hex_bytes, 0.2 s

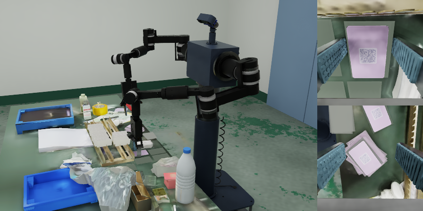R -167 735 1862, 10 97 -20, -94 2 -35, 70. L -120 855 1576, 0 100 0, -34 0 94, 64. Camera 866, 0 34 94, 100 0 0

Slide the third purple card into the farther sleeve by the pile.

80080080080080080027880F7F87978007FE7F316C
